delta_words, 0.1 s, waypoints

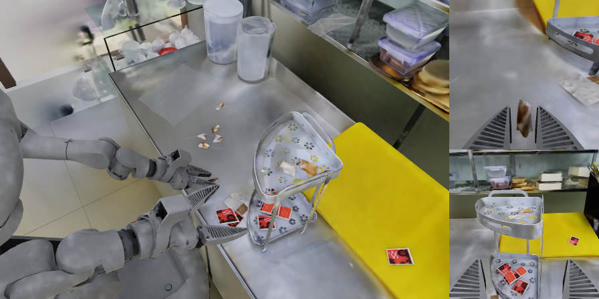R 12 665 359, 78 38 50, 53 3 -85, 119. L -56 965 641, 72 64 25, 33 0 -94, 38. Camera 983, 0 78 63, 100 0 0

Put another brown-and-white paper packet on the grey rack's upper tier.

L right 0 tipaway 0 open 1
